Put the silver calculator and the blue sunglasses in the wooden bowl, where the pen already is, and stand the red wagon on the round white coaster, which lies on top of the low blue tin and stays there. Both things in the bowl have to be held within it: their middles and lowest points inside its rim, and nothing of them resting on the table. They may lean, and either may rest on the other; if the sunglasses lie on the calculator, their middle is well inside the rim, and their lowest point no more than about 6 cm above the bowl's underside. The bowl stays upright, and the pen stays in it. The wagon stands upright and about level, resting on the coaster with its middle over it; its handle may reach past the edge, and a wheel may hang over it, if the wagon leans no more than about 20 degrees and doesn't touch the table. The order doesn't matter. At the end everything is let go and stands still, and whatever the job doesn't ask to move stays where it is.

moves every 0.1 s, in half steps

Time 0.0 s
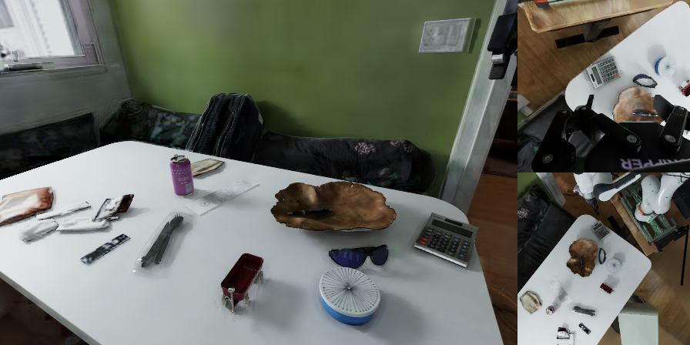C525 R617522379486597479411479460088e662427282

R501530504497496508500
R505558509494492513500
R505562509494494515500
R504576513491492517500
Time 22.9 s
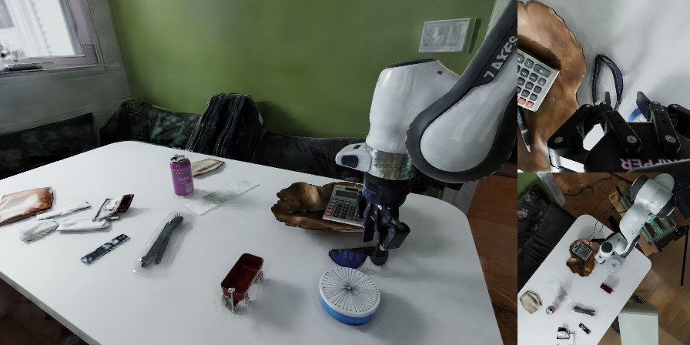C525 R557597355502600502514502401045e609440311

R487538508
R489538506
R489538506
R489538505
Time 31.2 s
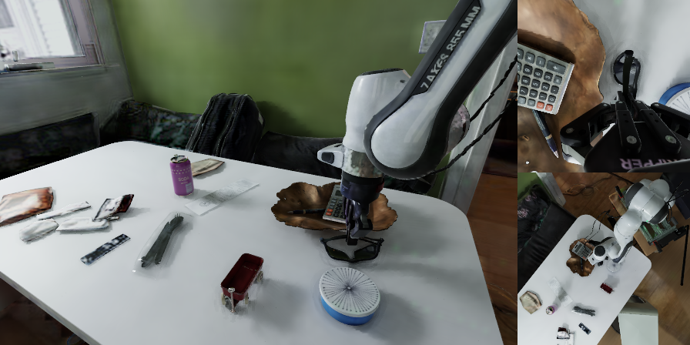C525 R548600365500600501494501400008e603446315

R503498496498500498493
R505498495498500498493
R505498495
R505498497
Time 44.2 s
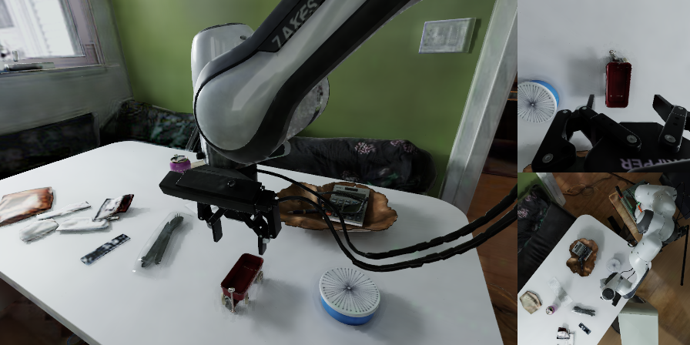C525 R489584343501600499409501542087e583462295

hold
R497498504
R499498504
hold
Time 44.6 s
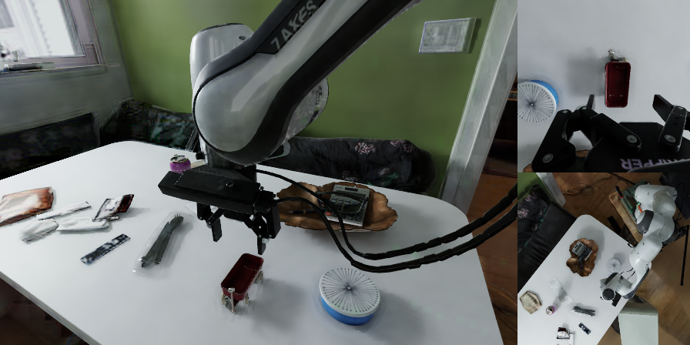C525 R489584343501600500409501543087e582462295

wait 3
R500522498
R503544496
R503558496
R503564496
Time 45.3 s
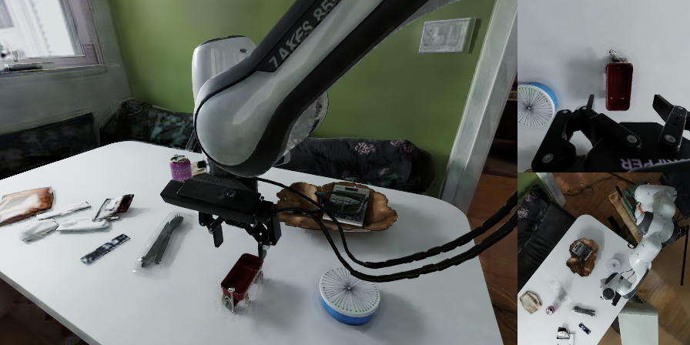C525 R489589343501600500410501543087e581464295

R500558498
R498546500
R496538501
R494532501
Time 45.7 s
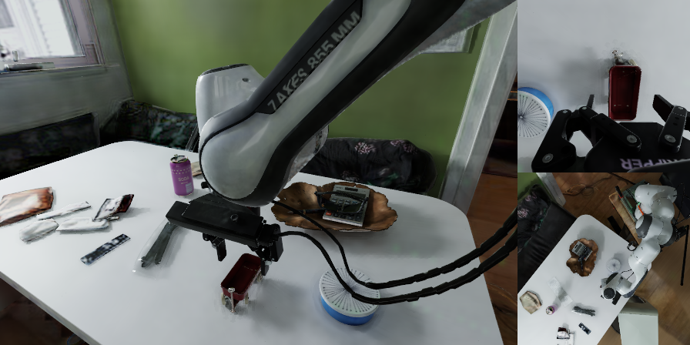C525 R490596343502600500410501544087e579468295

R494532501
R492532501
R492532503
R492532503
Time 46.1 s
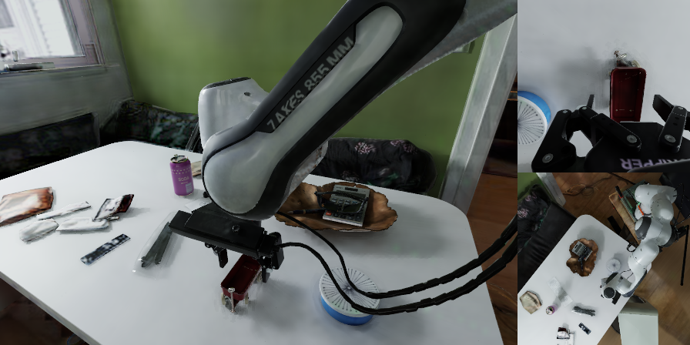C525 R490600342502600500410501544087e578470295

R490522503
R490514503
R490508501
R490504501
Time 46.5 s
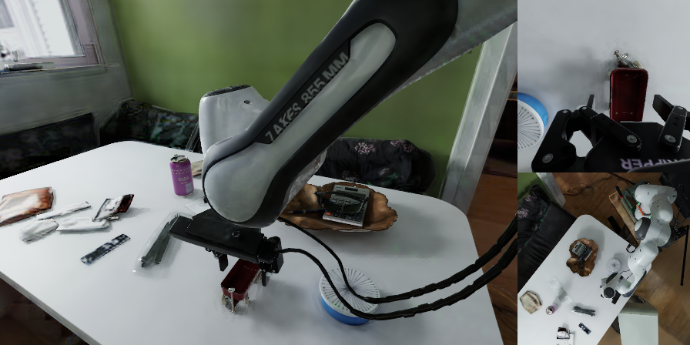C525 R490602343501600501410501544087e577471296

R492504501
R494504501
R496502501500500502460
R498500500500500500460
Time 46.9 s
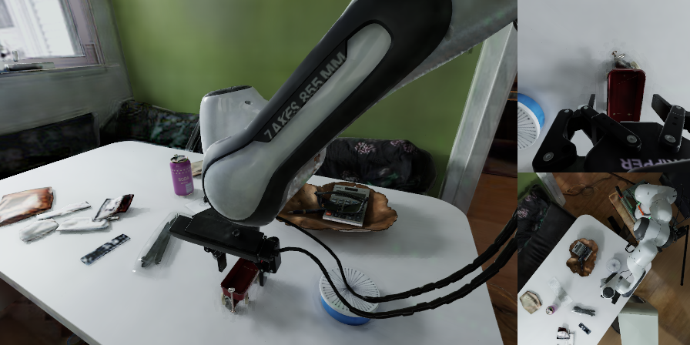C525 R489602343500600500410500543079e577471297

R500500498500500500460
R500500498500500500460
R502468500500500500460
R502434500500500500460
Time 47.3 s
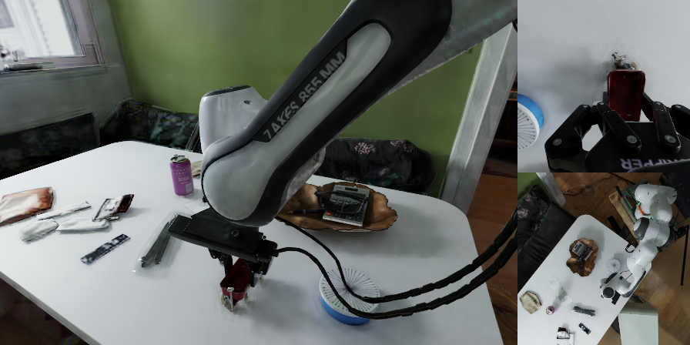C525 R488602343499600500410500543050e577471297

R504412501500500498460
R510398499500500498460
R519418497499500494460
R525444494499500492490
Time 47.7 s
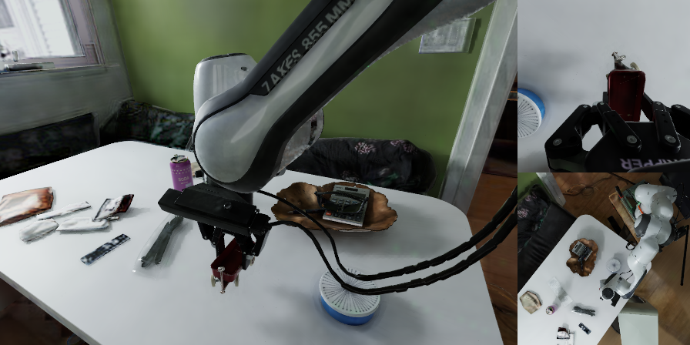C525 R485591344496600499410497543050e580467297

R531470492501502492490
R531484494501500490490
R533488495501500490490
R531486494501502490490
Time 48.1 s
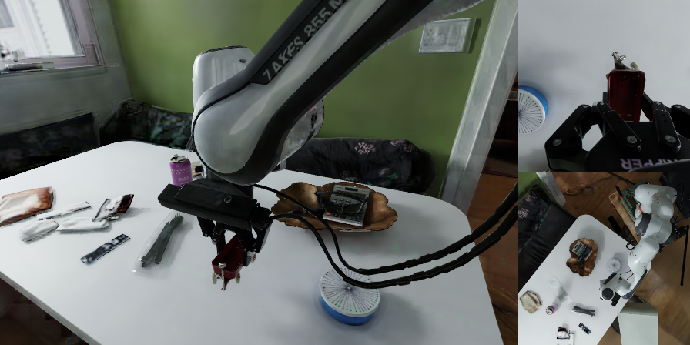C525 R487590343498600499409499542050e580465297

R525486494503502494490
R517486494
R511490495
R507494497
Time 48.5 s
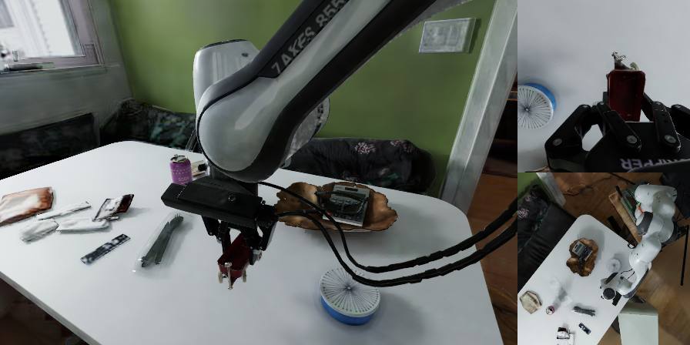C525 R489588343500600500409500543050e581464295

hold
hold
R497502504
R496502501
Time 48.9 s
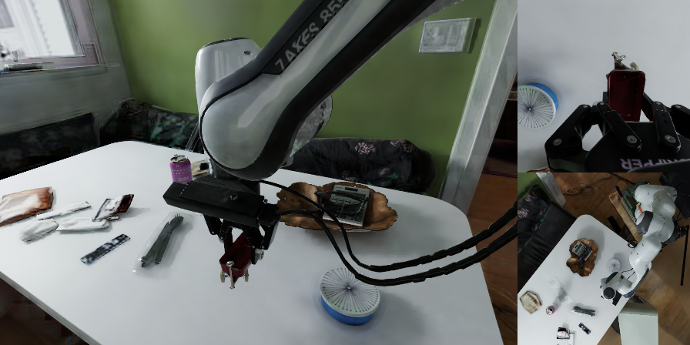C525 R490588343500600500410500543050e582462295

R496502501
R494502501
R496502501
R496502501
R494502501
R496502501
R525500497500496500490
R553498494500494500490
R554496492500494500490
R572490488500490502490
R585486484499488504490
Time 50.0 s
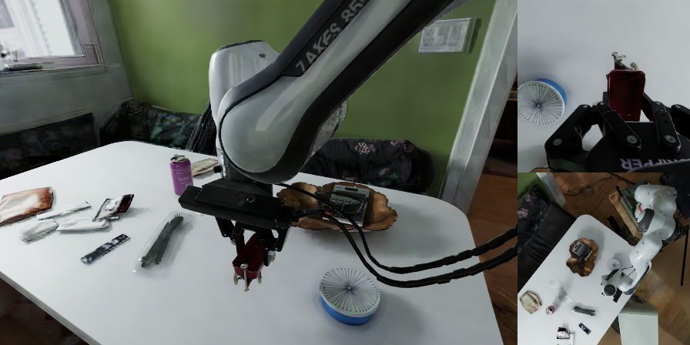C525 R497589342502600500409502542050e584459295

R600484482499486504490
R581484485499488504490
R585482484500488502490
R589482483499488504490
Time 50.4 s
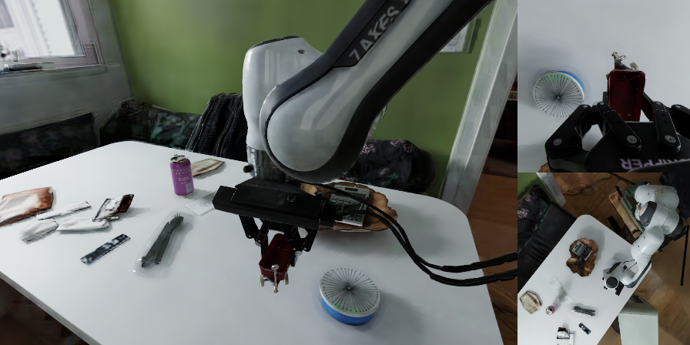C525 R508588340502600500408502538050e590452294

R600482482499486504490
R577484485499488504490
R581482485499488504490
R585482486499488504490
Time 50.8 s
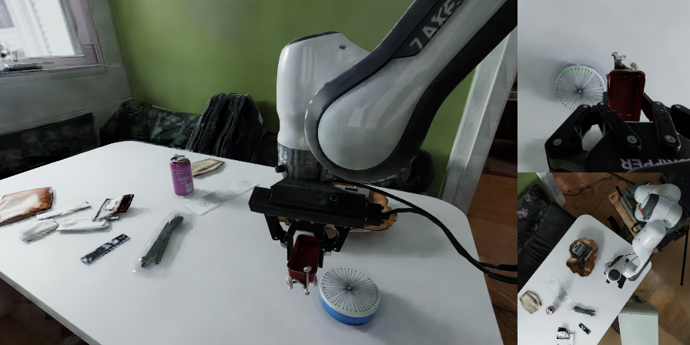C525 R520587338502600500406502535050e597446294

R593482485499486504490
R574484489499488504490
R568488488499490506490
R560490489501490506490
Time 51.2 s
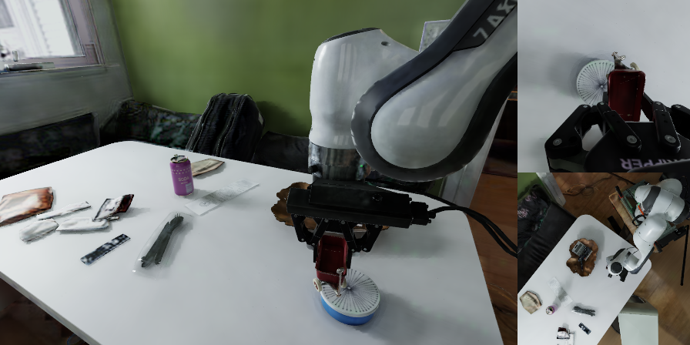C525 R530587337503600499405503531050e603441294

R556494490501490506490
R550496493501490504490
R535502495501492504490
R520506499501494506490
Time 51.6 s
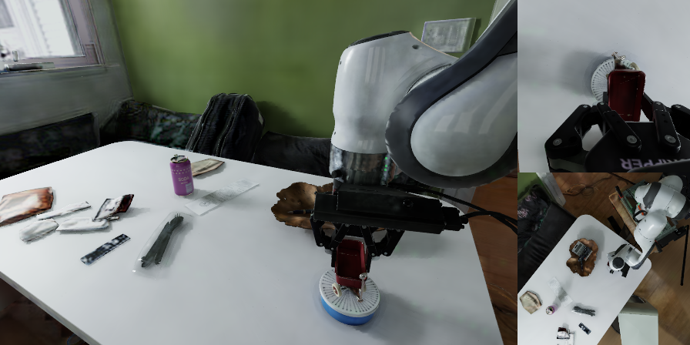C525 R537588335503600500404503529050e606439295

R510510501501494506490
R504512503499496506490
R500514502499496506490
R498518502
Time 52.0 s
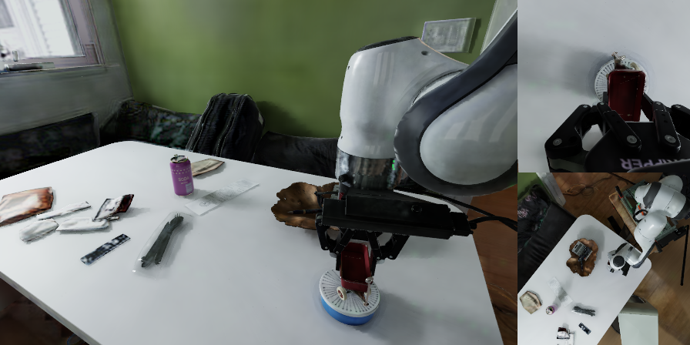C525 R539590334502600500404502528050e606439295

R497520506
R497516508
R495512509
R494508511
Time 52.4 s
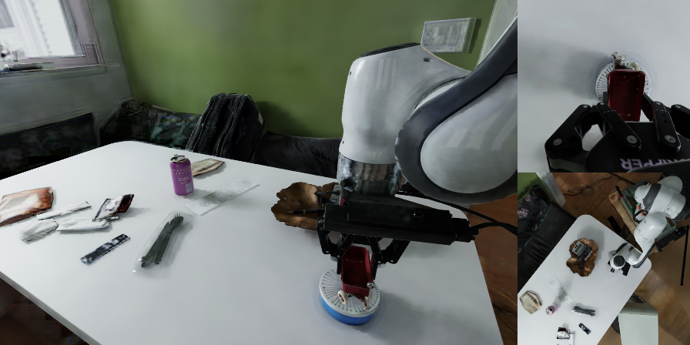C525 R539591334502600500404502527050e605440294

R495506509
R495506509
R495506509
R497504506
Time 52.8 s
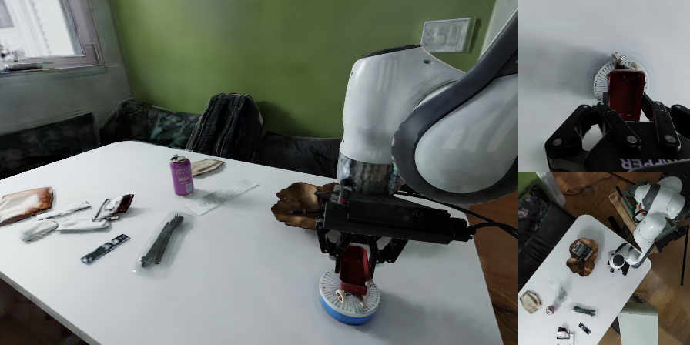C525 R539592335500600500404500527050e604440295

R498502502
hold
hold
hold
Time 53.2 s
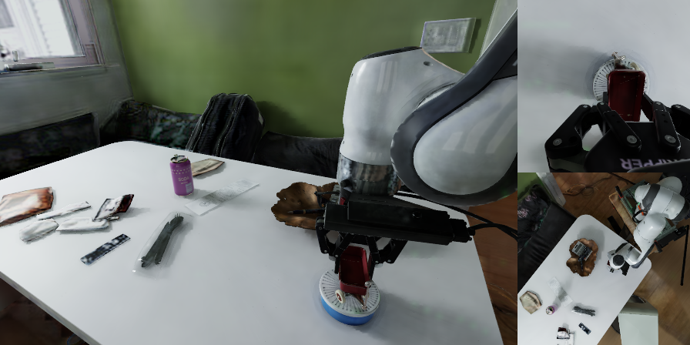C525 R538592335500600500404500527050e604440295

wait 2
R498506500
R496512499
R496512499
R498510502
R498506502
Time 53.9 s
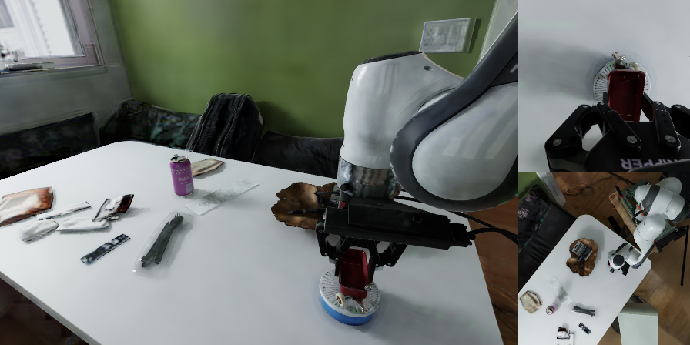C525 R539593335500600500404500527050e603441295

R495502503
R495500503500500500532
R495500503500500500532
R496486501500500498532
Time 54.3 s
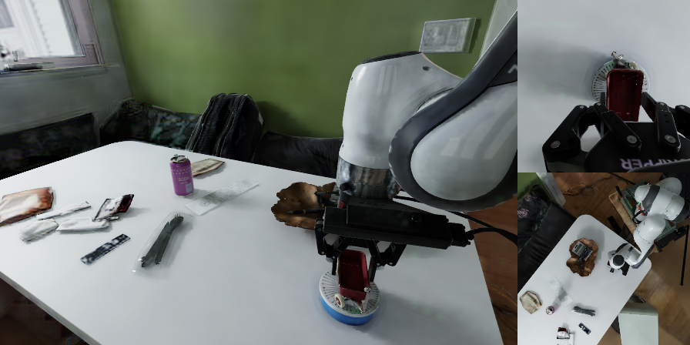C525 R538593335500600500404500527062e603441295

R498472500500500498525
R502458500500500498516
R507444497498500498507
R513416492
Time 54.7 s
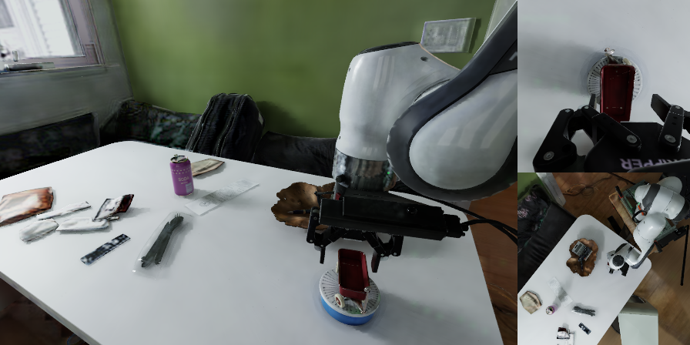C525 R536589337498600501403498525083e606439295

R516394486497502495500
R531370478497504495505
R547356468497504495505
R558370464494504497505
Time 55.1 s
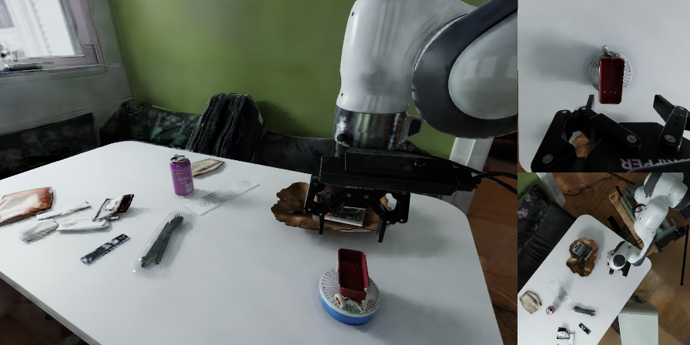C525 R536573337499600502403499525088e618433297

R566390461494504497500
R560432464494504497500
R549464471497504495500
R538488477497504495500
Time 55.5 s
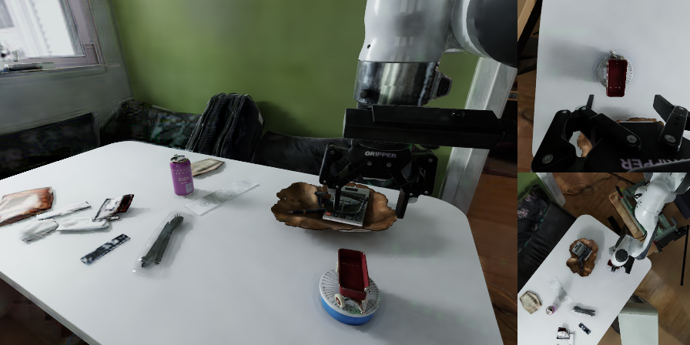C525 R540562335498600500403498525088e632428299

R531498484499504494500
R526500488499504494500
R524498487499504494500
R520496489
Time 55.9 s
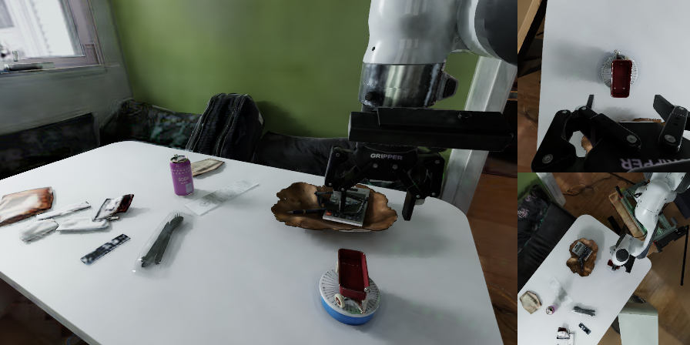C525 R542563334500600500403500526088e633428300

R514494490
R507494495
R504496499
hold
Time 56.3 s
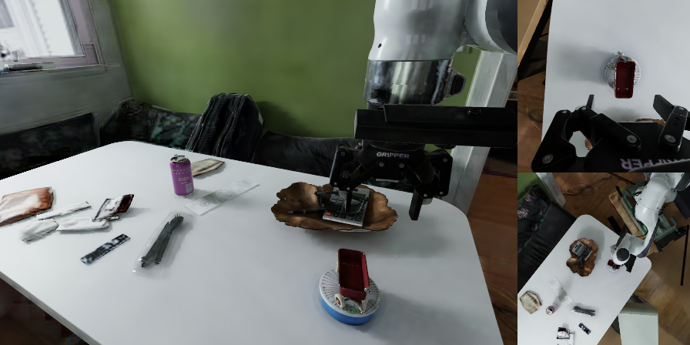C525 R544562333500600499404501527088e635428300

hold
hold
hold
hold
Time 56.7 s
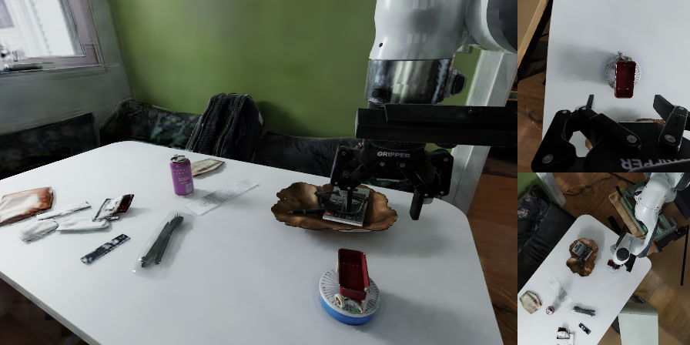C525 R544562333500600499404501527088e635428300

hold
hold
hold
hold
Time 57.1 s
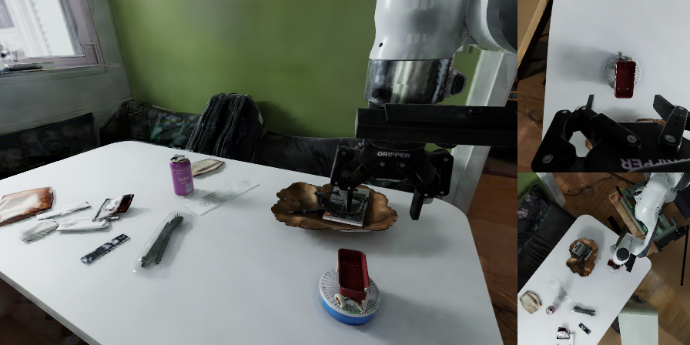C525 R544562333500600499404501527088e635428300

hold
hold
hold
hold
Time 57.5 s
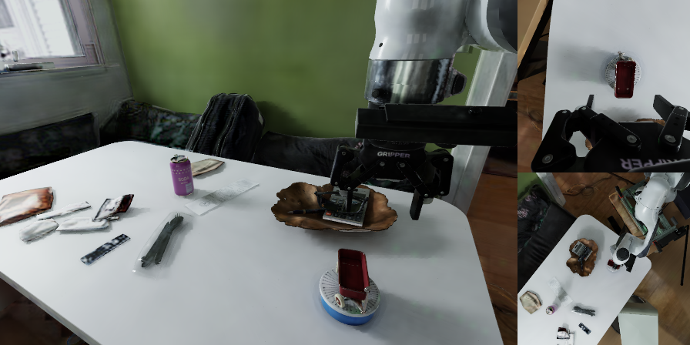C525 R544562333500600499404501527088e635428300

done
